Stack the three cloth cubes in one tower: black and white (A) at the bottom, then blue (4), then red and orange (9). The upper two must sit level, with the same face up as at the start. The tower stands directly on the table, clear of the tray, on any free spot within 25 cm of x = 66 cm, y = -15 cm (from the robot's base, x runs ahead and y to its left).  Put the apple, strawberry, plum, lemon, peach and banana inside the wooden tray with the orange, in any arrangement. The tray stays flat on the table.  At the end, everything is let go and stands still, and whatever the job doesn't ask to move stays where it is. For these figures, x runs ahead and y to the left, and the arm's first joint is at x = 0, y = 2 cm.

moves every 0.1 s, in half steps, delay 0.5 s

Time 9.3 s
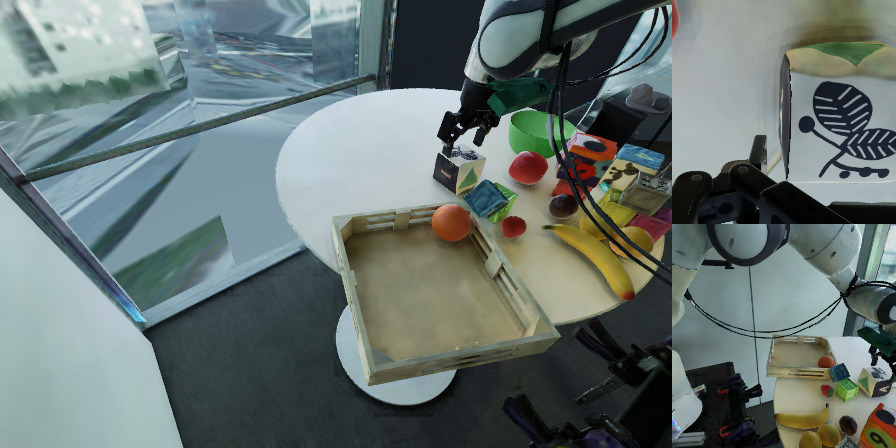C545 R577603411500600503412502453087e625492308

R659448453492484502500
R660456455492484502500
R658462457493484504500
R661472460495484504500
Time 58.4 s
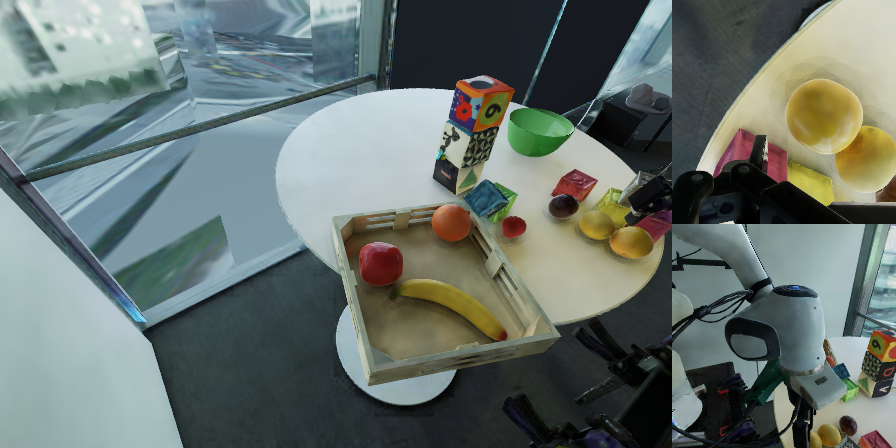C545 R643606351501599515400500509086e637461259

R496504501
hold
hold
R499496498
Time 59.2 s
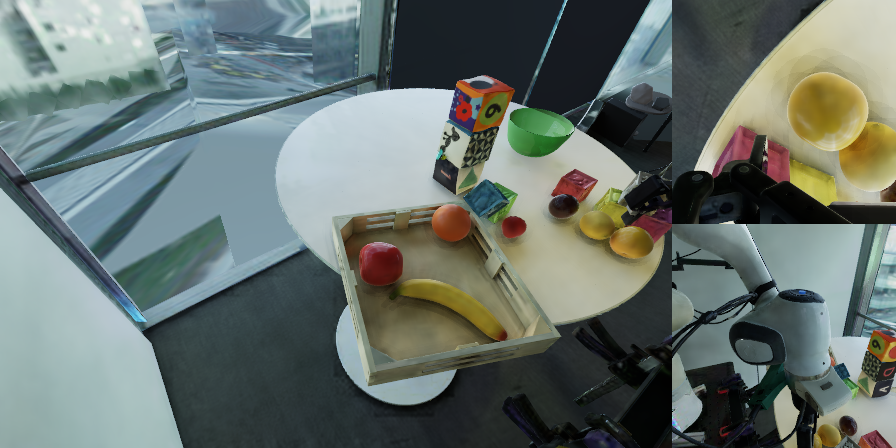C545 R643607352501599514400500509086e638462262

R501496498
R501496498
R501496498
R501496498
R501498498
R501500496
R501500496
R501502496
R501502496
R499512496
R498522499
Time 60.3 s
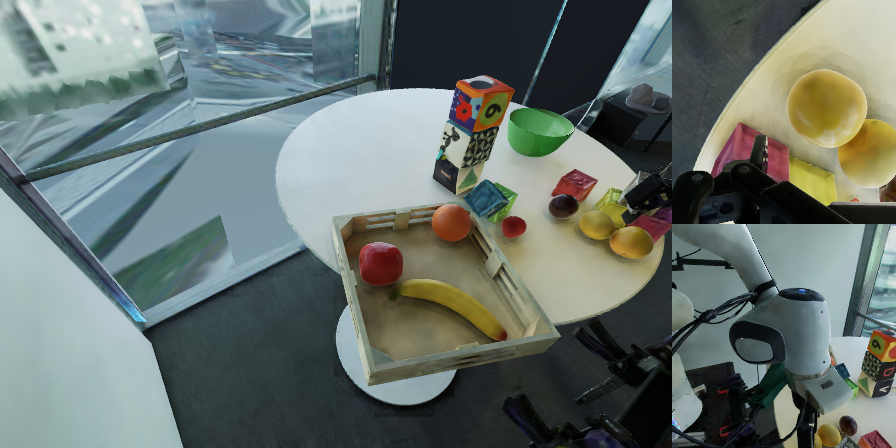C545 R643607353501599515400500509086e638462261

R497542503
R496560509
R494576510
R497586511
R497578511
R496566514
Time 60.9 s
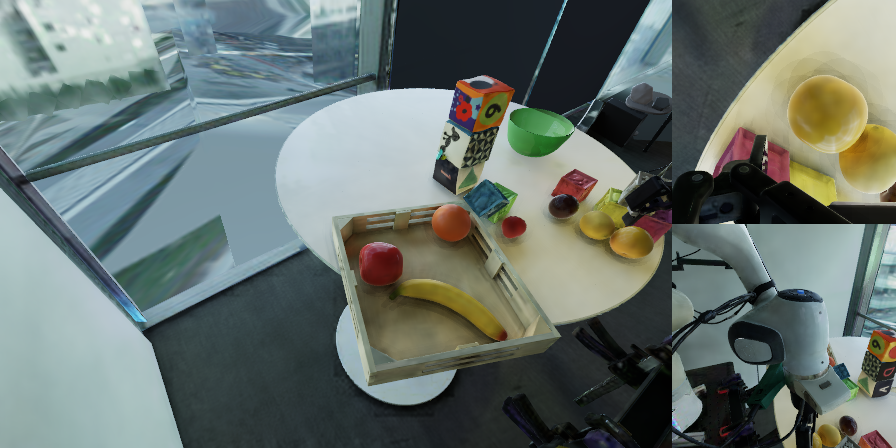C545 R643608352502599514400500509086e639462263

R492544517
R493528521
R493516521501500502460
R495512518501500502460
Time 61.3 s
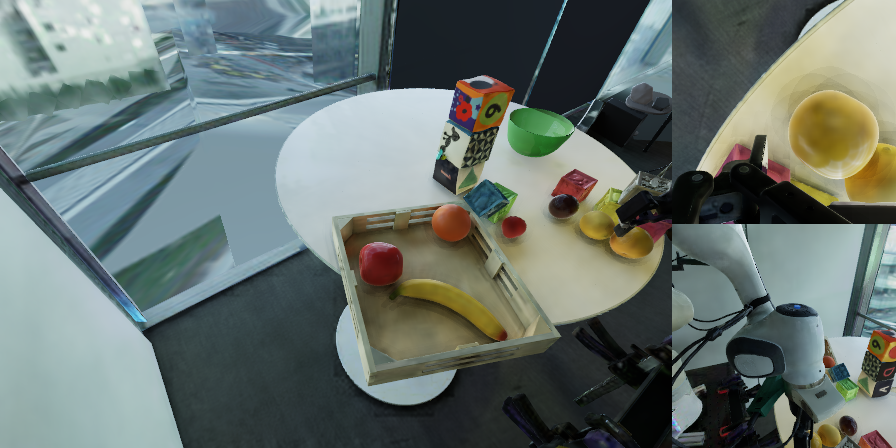C545 R643616351502599515400501509086e641464270

R495510518500500500460
R496512516500500500460
R496510514500500500460
R496512509501500502460
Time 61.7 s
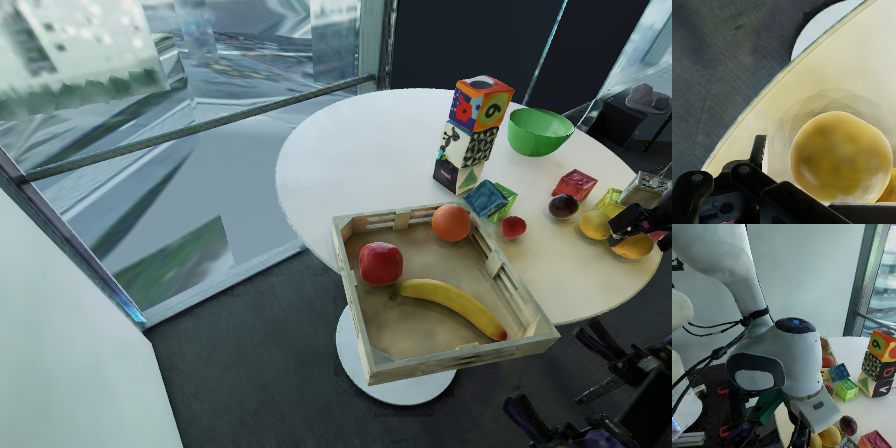C545 R643620351502599514400500510082e643466275

R497494503501500502460
R498474499501500502460
R481438491
R468404484498498501490
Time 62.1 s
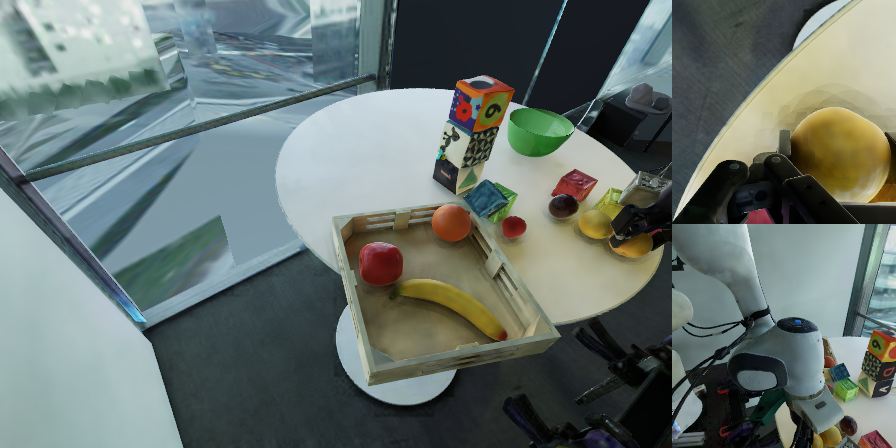C545 R643620352502599515400500510059e643466275

R428394458493496498490
R390394435493496496490
R361414415493496496490
R346434404491498498490
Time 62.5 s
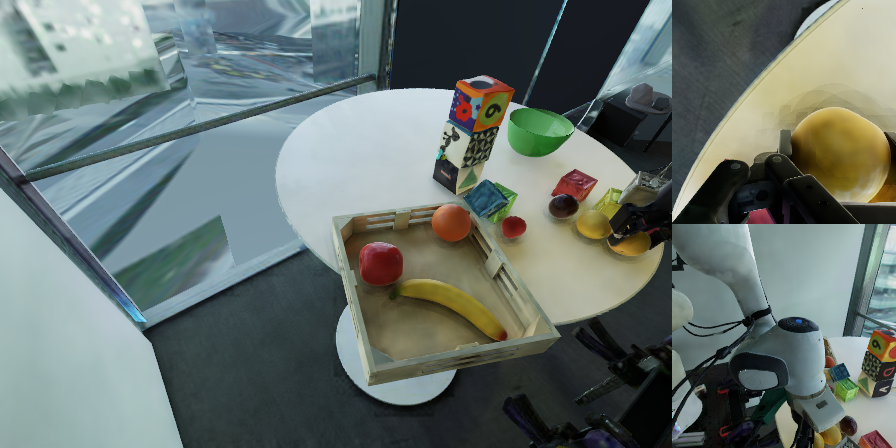C545 R641617354500599516401498511058e641465271

R345452401491502498490
R346462404491502498490
R347470408491504498490
R348478412491504498490
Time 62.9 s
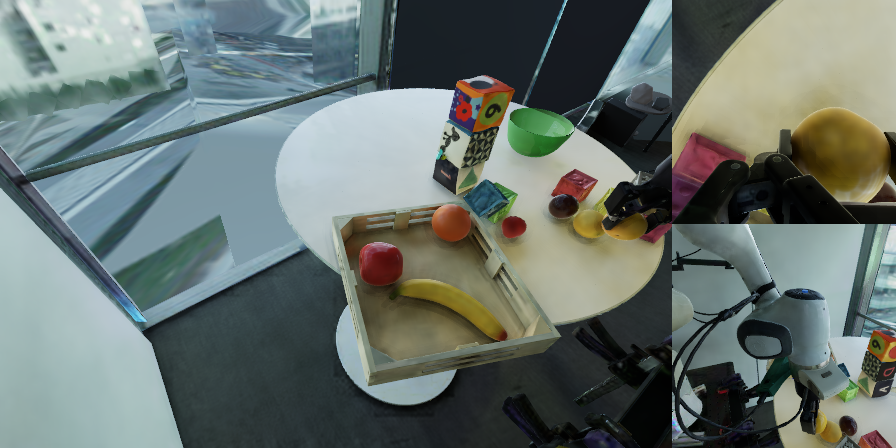C545 R627606351500599513400498509058e635462260

R346484417491504498490
R340488421489502499490
R337494424488502501490
R333500425488502501490
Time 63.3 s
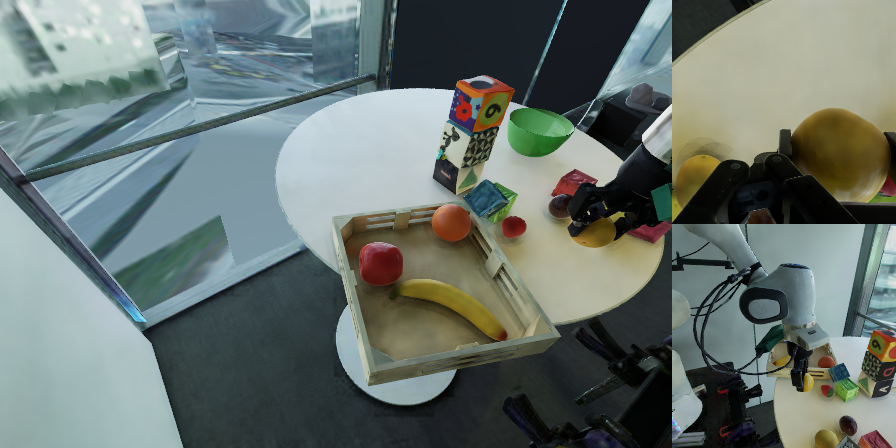C545 R601600338500599510400499508058e628461246

R334512427486504502490
R334524429484502501490
R347536435484502501490
R355546441484502501490
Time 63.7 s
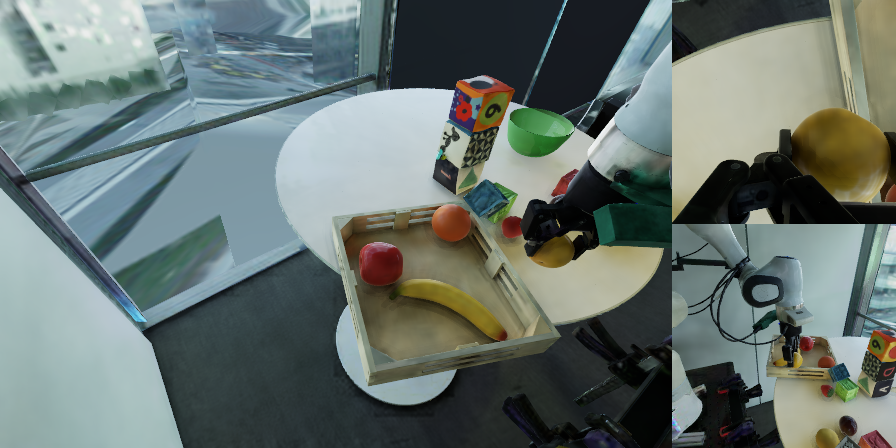C545 R578598327501600509400500508058e625461242

R383562454484504501490
R404574463484504501490
R437580476484504501490
R461582486488502501490
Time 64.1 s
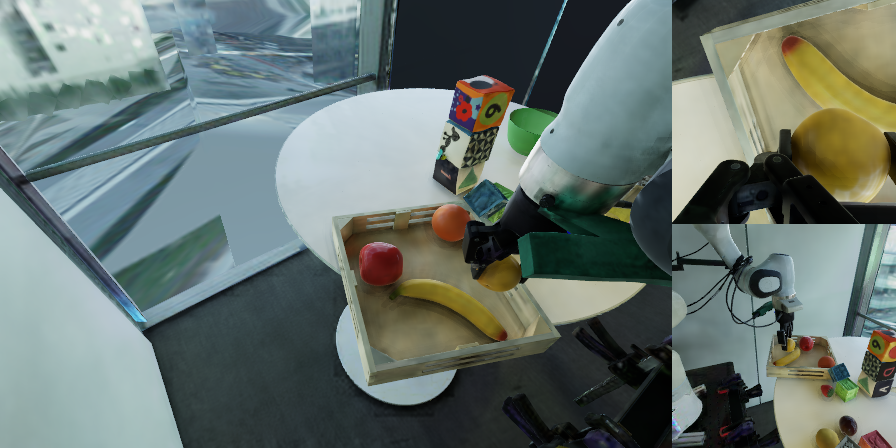C545 R554599316500600508400500508058e622462249

R476568494490502501490
R482552497494502502490
R485530498
R487514499
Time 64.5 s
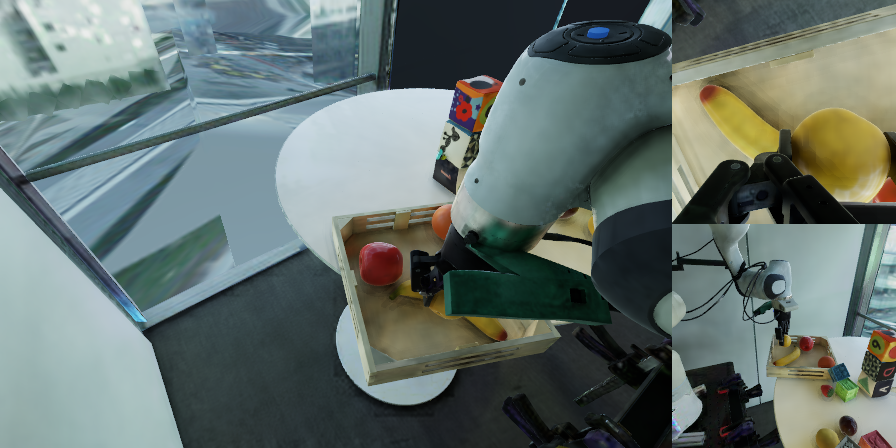C545 R540608310500600504400500508058e620466266

R489504499
R492500500
R494498500
hold
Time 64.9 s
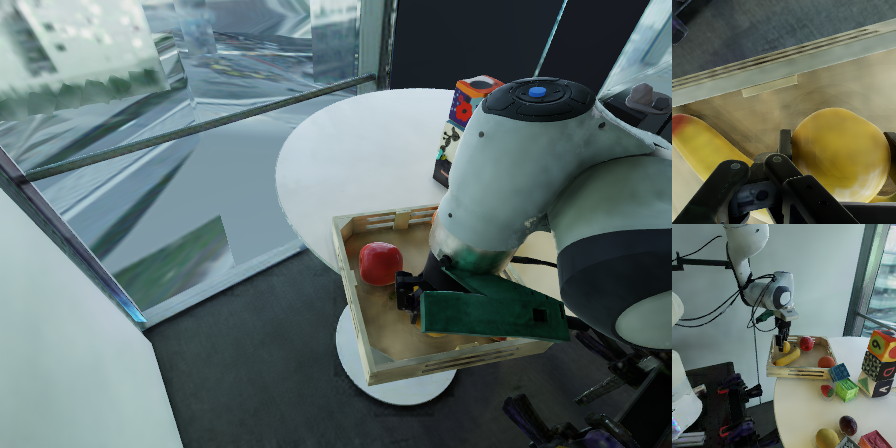C545 R538617310500600500400500509058e618470277

hold
hold
hold
R500510500
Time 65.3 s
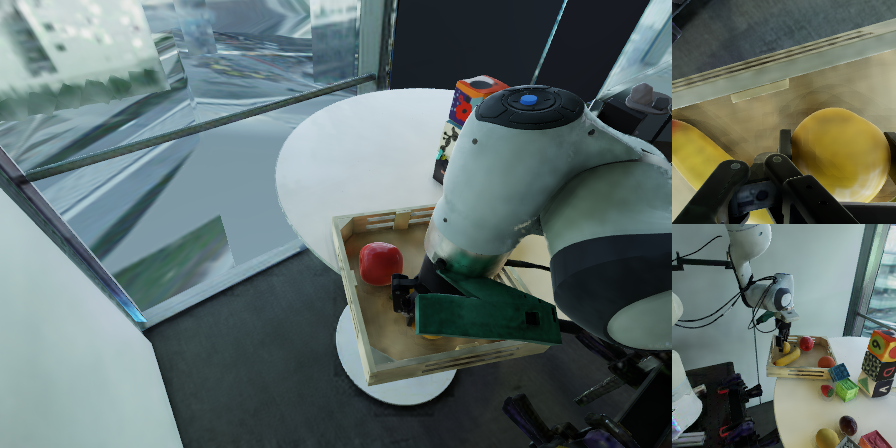C545 R537617310500600500400500509058e617471279

R500516500
R499514498498500501515
R498510499498500501515
R498504499500500500515
R498500501500500500508
R500486500
R502472499
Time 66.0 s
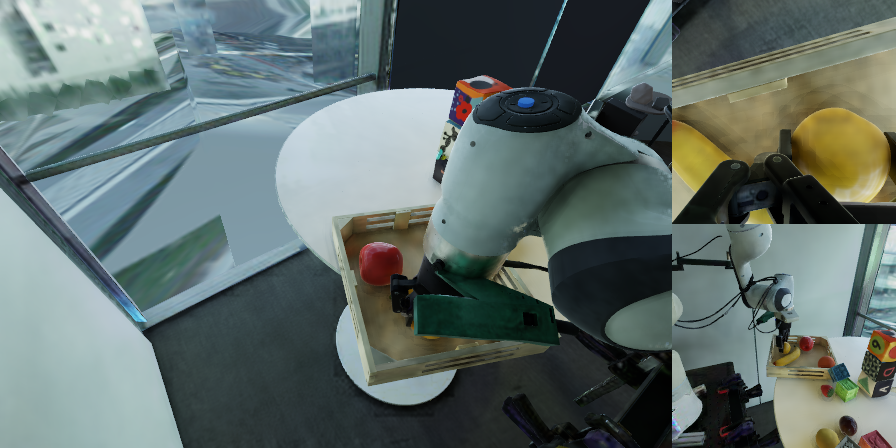C545 R537618310500600500400500510061e616472280

R509444504
R521416509
R563400538
R603396564505496495500
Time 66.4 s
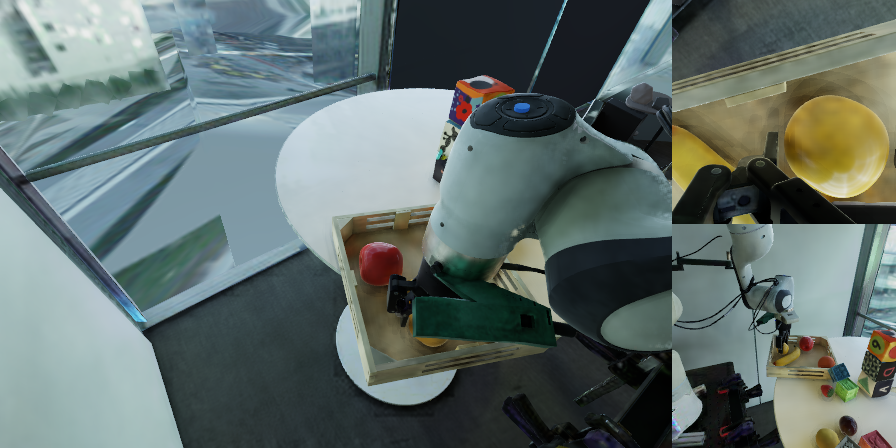C545 R537619310500600500400500510073e616472280

R640414585504496493500
R664432593506496490500
R672450593504496491506
R669462589502496491506
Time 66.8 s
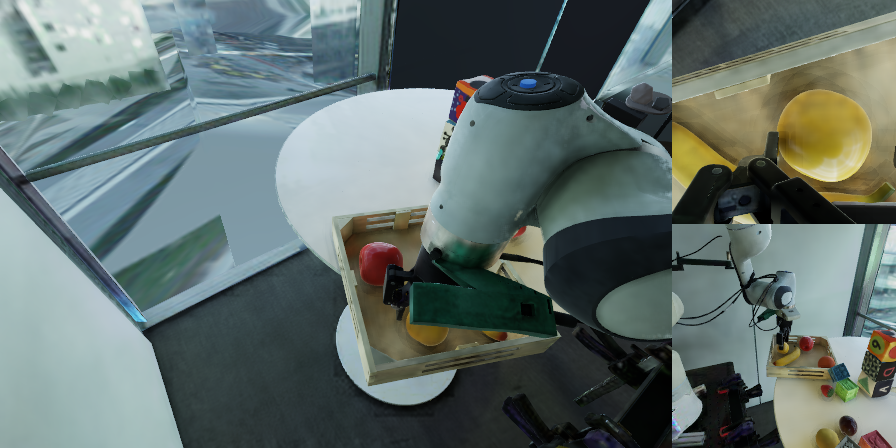C545 R536609313496600498401497511073e620468274

R664472589500496494500
R660478588498496494500
R655484585
R651488584
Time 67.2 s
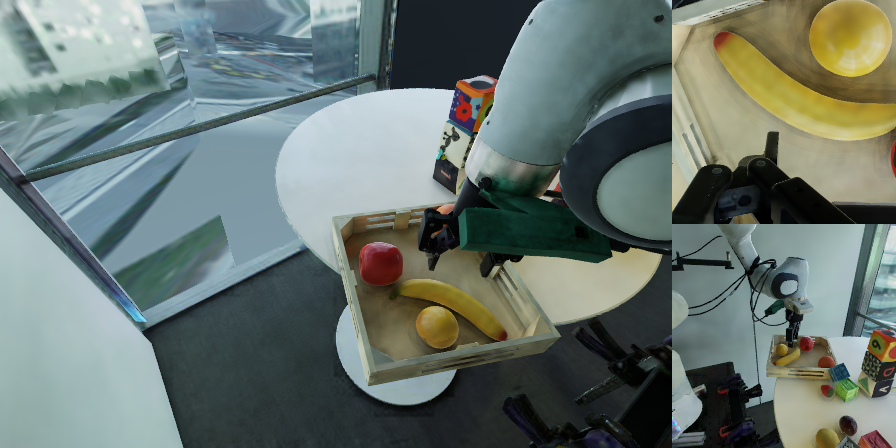C545 R553600327497600500401497511074e624464264

R647490587
R642494591495496497500
R639502596495496497500
R636512597494496500500
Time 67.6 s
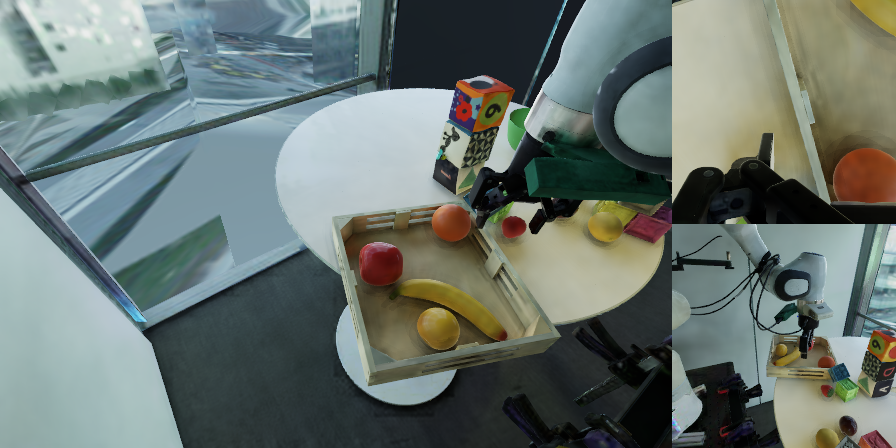C545 R575597344499600502401498511079e627463261

R629524594492494500500
R622530592492494500500
R599542578492494500500
R578548563492494500500
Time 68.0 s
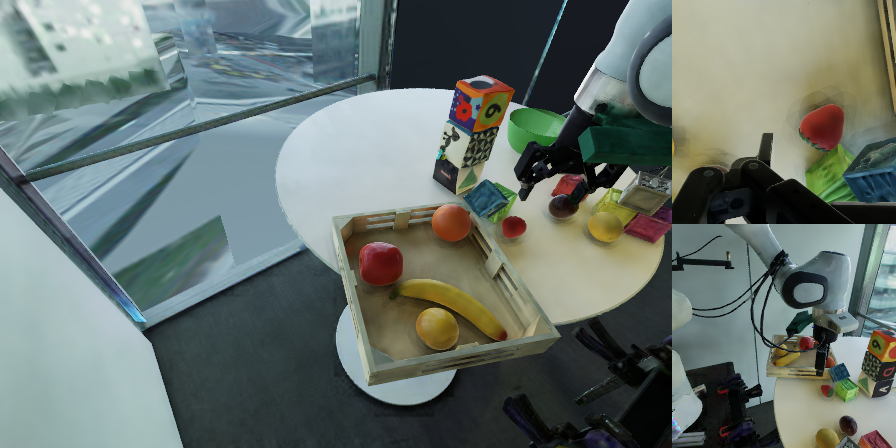C545 R600595361500600503401500512079e633464266

R544550539492494502500
R521546521492496502500
R505530509494496502500
R499514504
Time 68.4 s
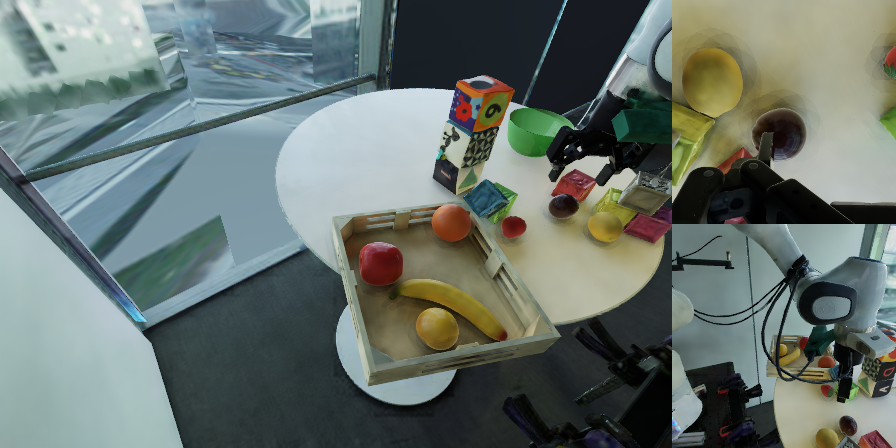C545 R617598373501600503401500511079e638466275

hold
hold
hold
hold
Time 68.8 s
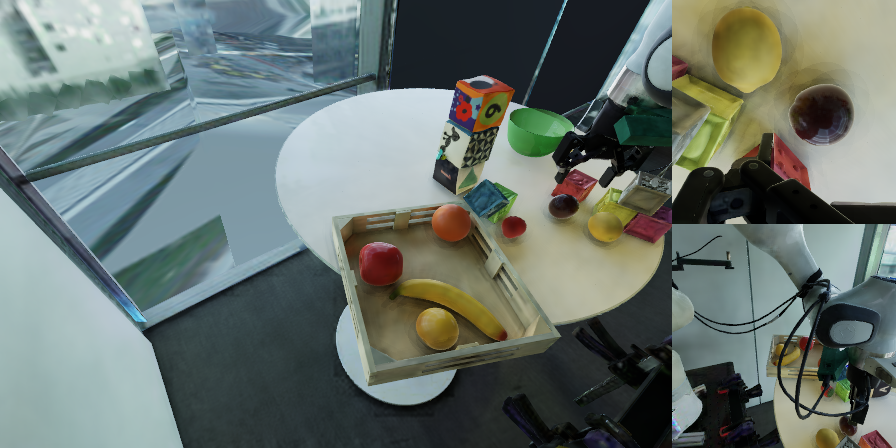C545 R623605378500600500401500511079e642470283

hold
hold
hold
hold
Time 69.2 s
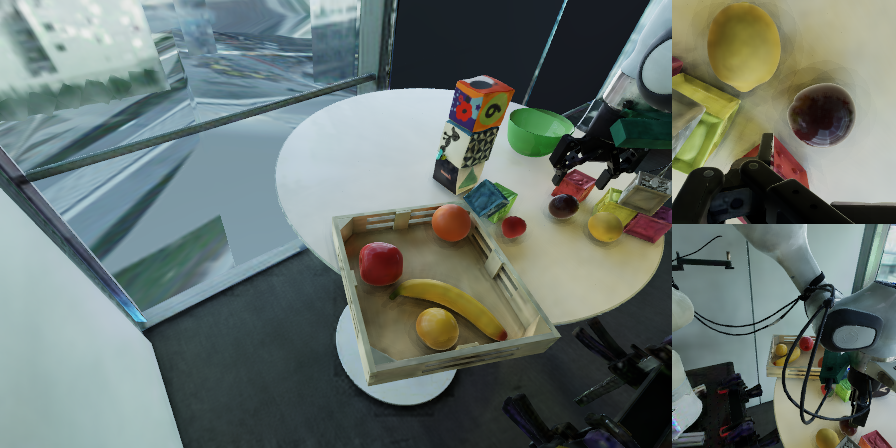C545 R623606379500600500401500511079e643471284

hold
R501500498
hold
hold
hold
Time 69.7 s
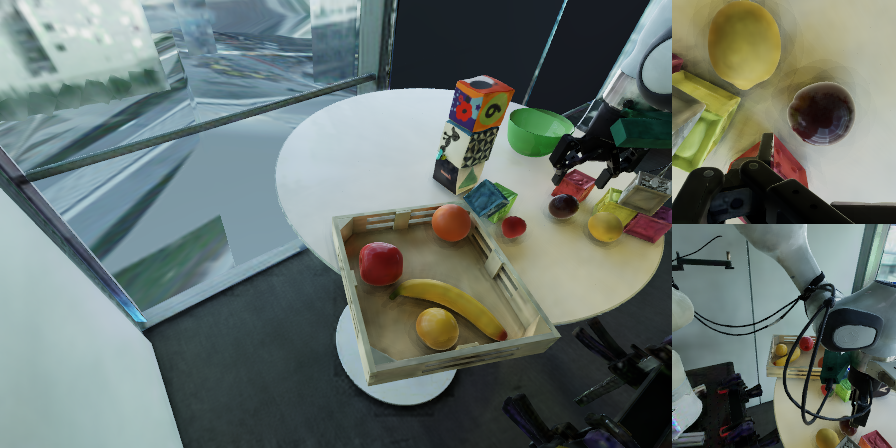C545 R623606379500600500400500510079e643471284

hold
hold
hold
R500512500
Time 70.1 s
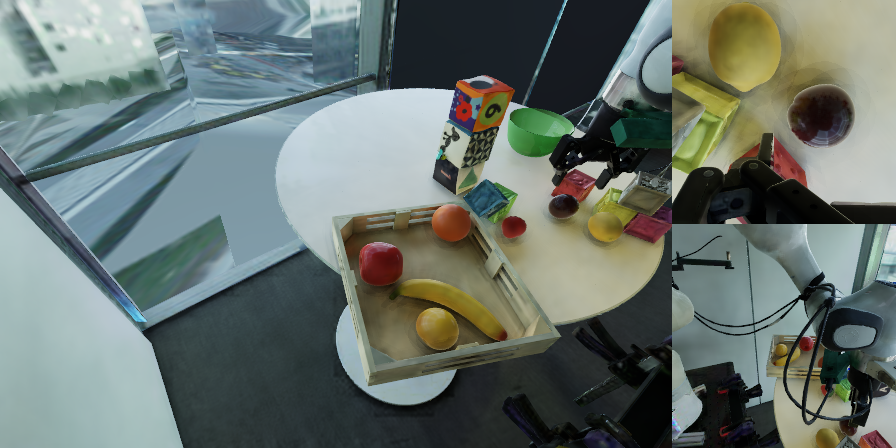C545 R623606378500600499400500509079e643471284

R501526502
R501546504
R500564508
R499576513
R498582515504504501500
R496572516506504500500
R494558514506504500500
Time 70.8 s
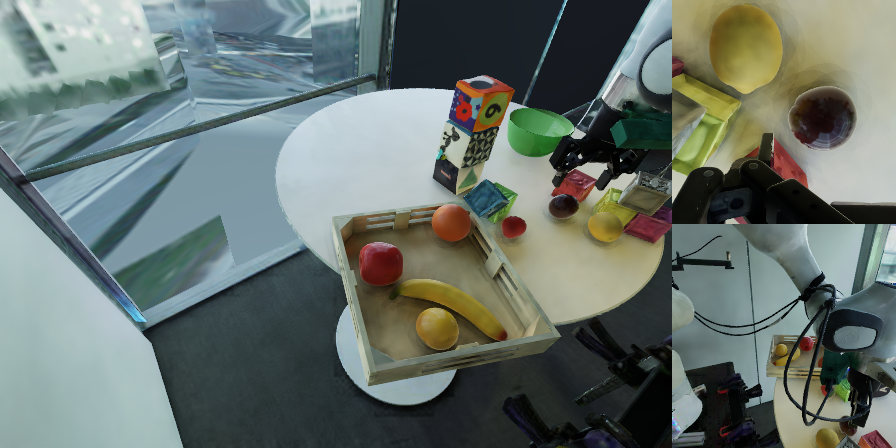C545 R623608377500600498400500508079e644472286

R492536515506504500500
R494518514506504500500
R494506514506504500460
R496502514506504500460
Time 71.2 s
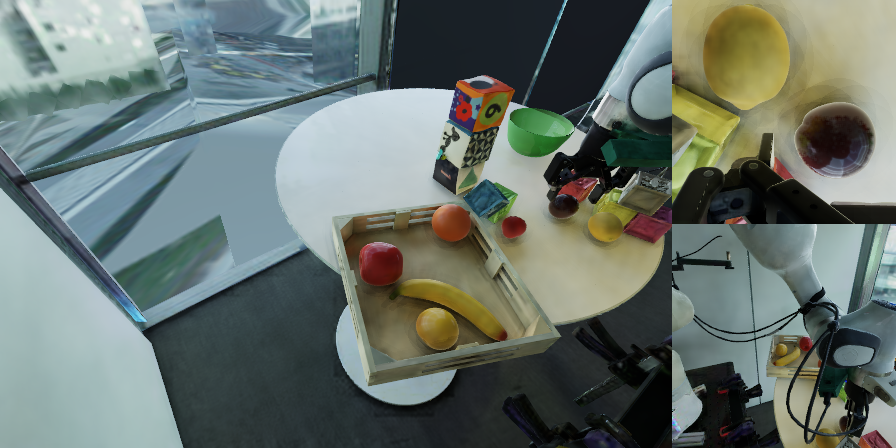C545 R624619377500600497400500508079e645476292

R497502511506504500460
R496502509506504500460
R497502505504504499460
R496502501504502499460
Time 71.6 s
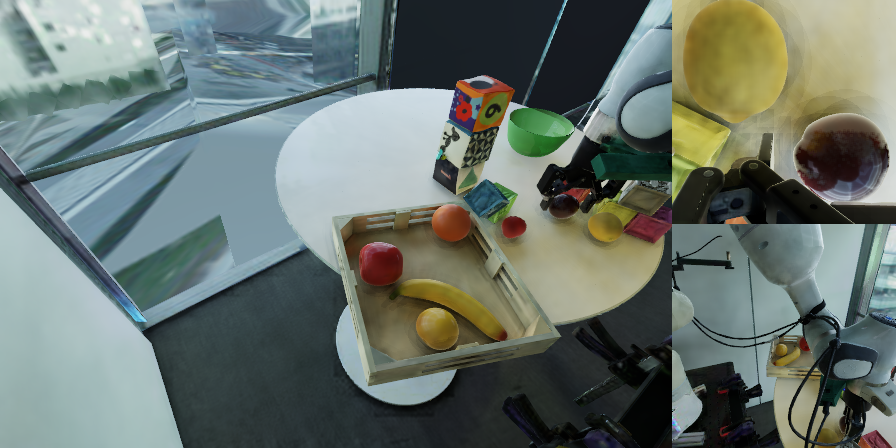C545 R623622378500600497400500508075e646478295

R499484496502502499460
R498468492
R492430486
R482392480
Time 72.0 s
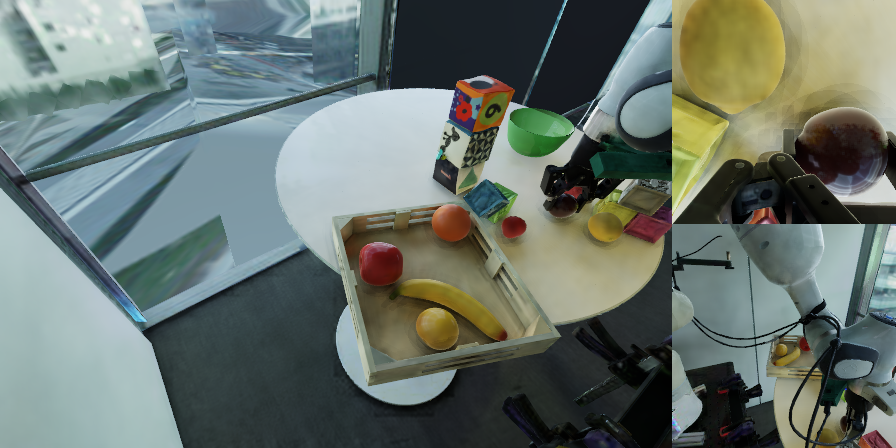C545 R623621379500600499400500509055e646478295

R447366459498506501490
R419352436498506499490
R392366414495510497490
R377386402495512497490
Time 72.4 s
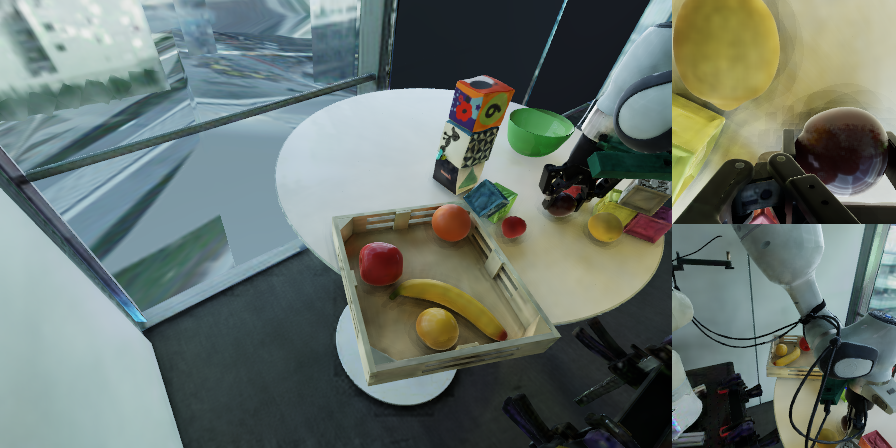C545 R623620380500600500400500509055e644476293

R366412395495514497490
R364430393495516497490
R362452396495518497490
R363464398495518497490
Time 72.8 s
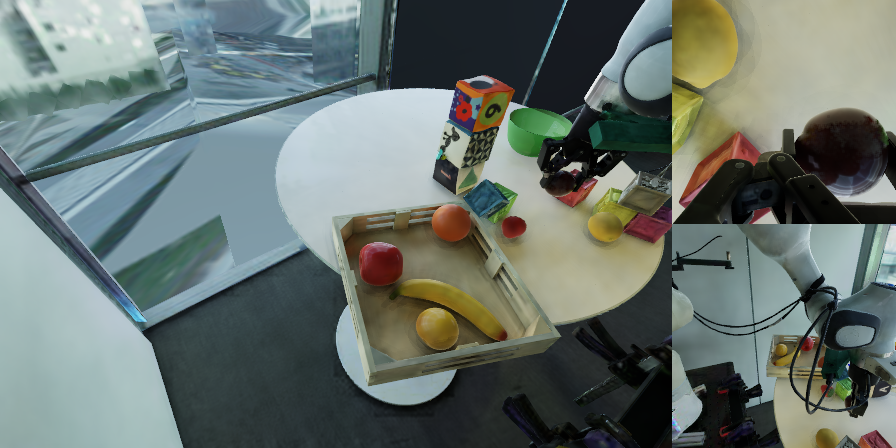C545 R608600377498600502401498513055e639470282

R361484400495518497490
R362500402493518498490
R368524409493518498490
R375546417495516495490
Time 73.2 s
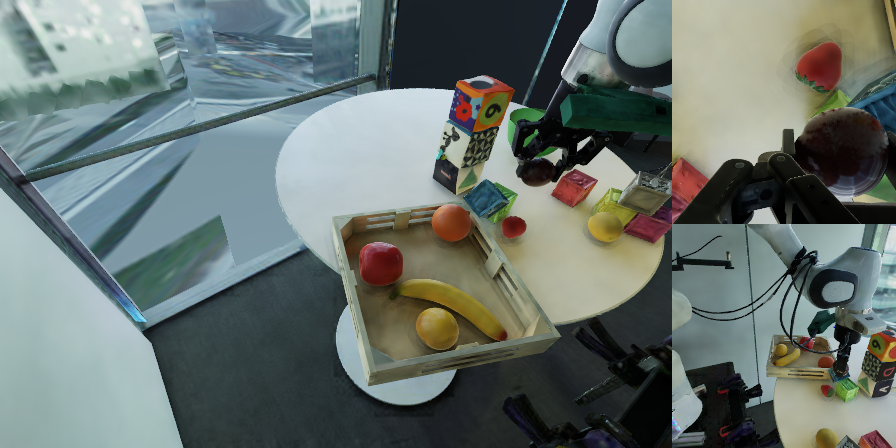C545 R587591367498600502402498519055e632466273

R397576438495514495490
R411596457496512499490
R438606478494508502490
R460608493494506502490
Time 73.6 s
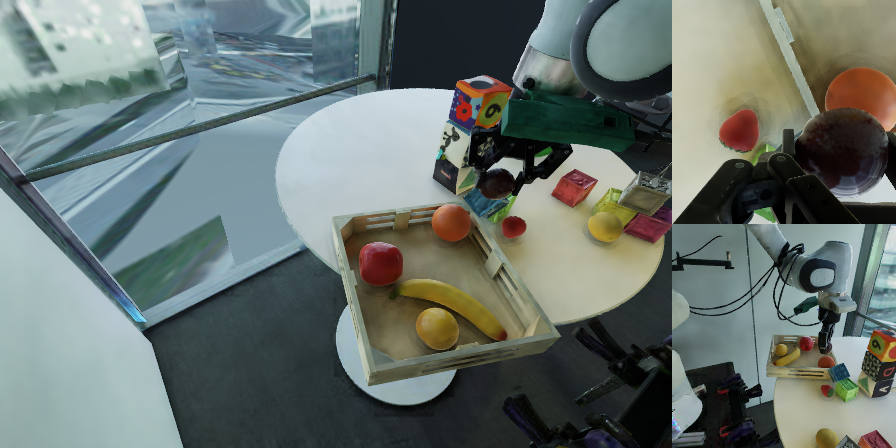C545 R562591352499600502404498529055e626466271

R480594504494504502490
R488580508
R492556508
R492540508
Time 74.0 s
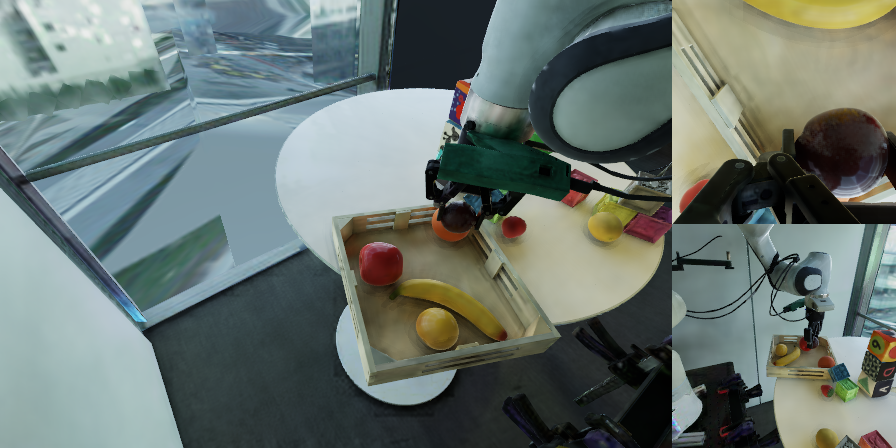C545 R550601344501600502406500533055e623469277

R493520506
R495506505
R497498505
R497496505
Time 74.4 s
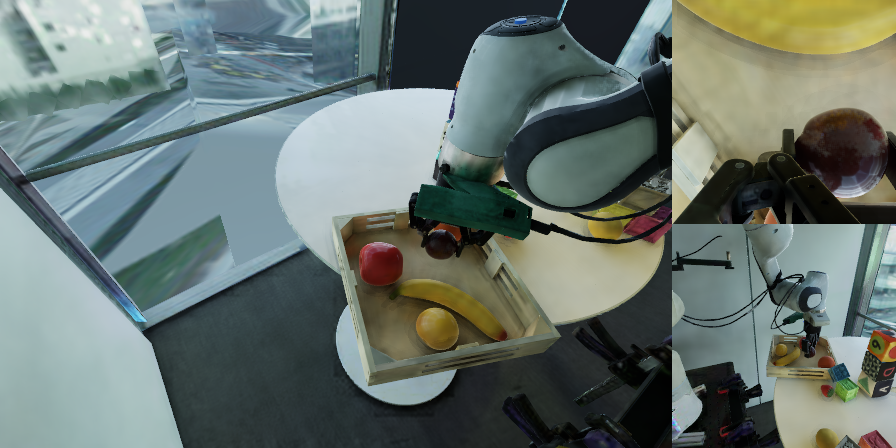C545 R548615343500600500406500535055e620474286

R499496504
R499496502
hold
hold
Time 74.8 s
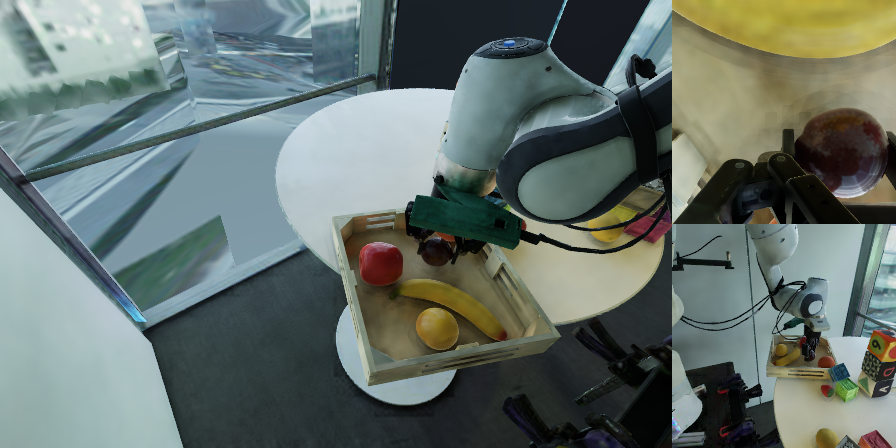C545 R547618344500600499406500535055e619476289

hold
hold
R502508499
R502514499
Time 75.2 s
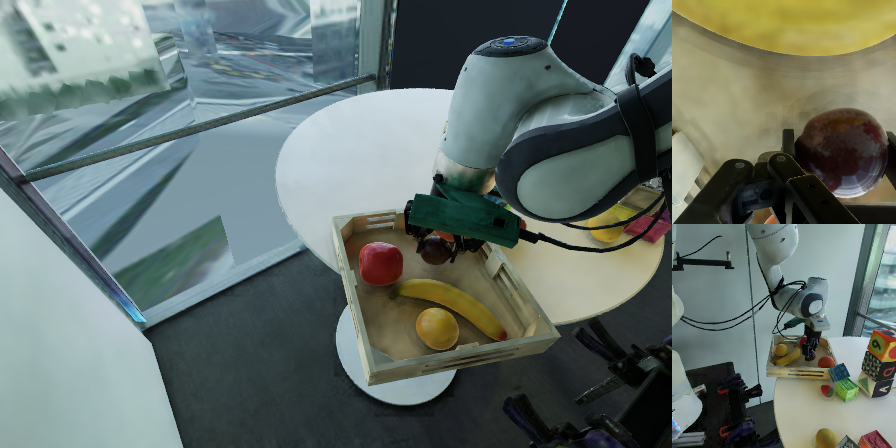C545 R547617344500600499406500535055e619476289

R502514499500500500515
R502512499500500500515
R498506501500500500515
R498504501501500502508
R498486501
R499472498
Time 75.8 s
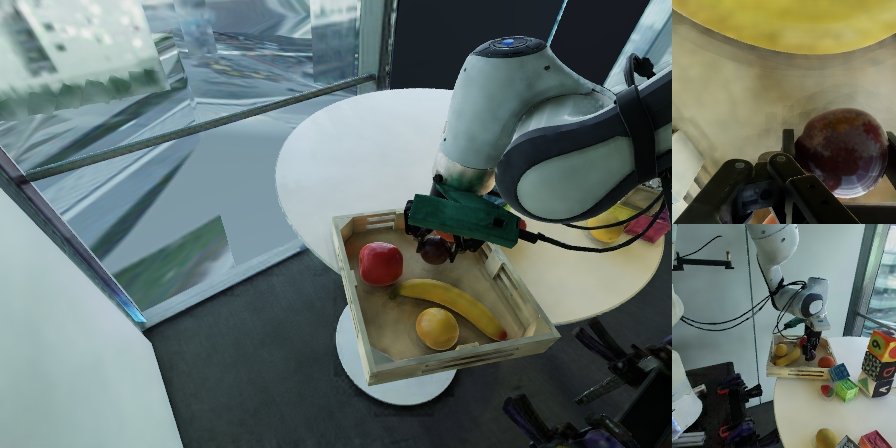C545 R547618344500600500406501535058e619477290

R508436500
R518402499500504500500
R569378508500512500500
R616370515499518498500
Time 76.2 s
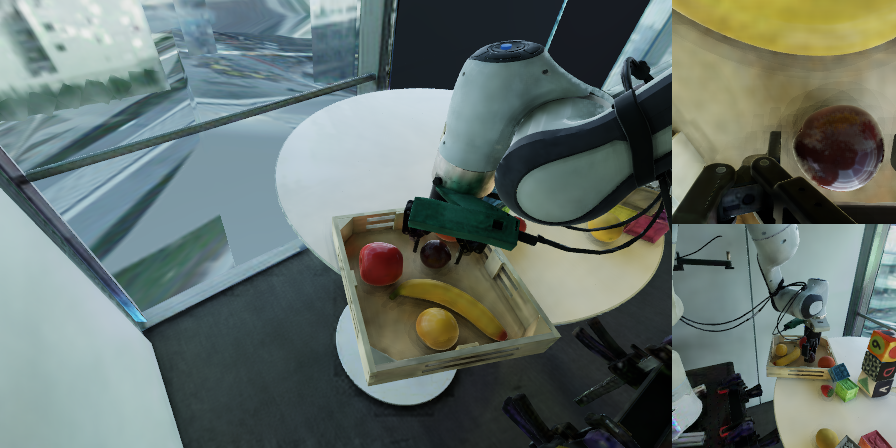C545 R547619344501600500406501535069e619477289

R666390520499524496500
R695416520498528494500
R706446514496530495516
R705466513497532497516
